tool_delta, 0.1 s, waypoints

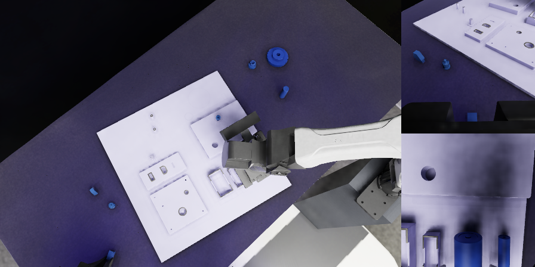R 138 853 158, -14 97 22, 85 0 53, 54. L -224 858 -55, 29 50 82, 94 0 -33, 9. Camera 880, 0 95 30, 100 0 0

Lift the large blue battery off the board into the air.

R500500499501499500458 L497500500500499500529
